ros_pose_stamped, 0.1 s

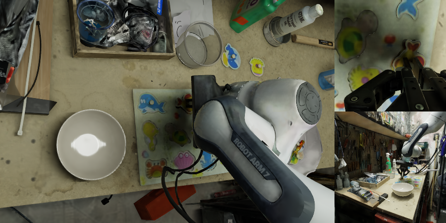R 569 -252 25, 16 2 -99, 98 6 16, 11. Camera 444 203 715, 13 -48 -87, -6 -88 48
pose: {position: {x: 0.5690, y: -0.2517, z: 0.0253}, orientation: {x: 0.684, y: 0.725, z: 0.062, w: 0.054}}
gripper: {position: 0.0114}

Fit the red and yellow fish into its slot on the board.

pose: {position: {x: 0.5512, y: -0.2504, z: 0.0241}, orientation: {x: 0.685, y: 0.724, z: 0.058, w: 0.052}}
gripper: {position: 0.0002}
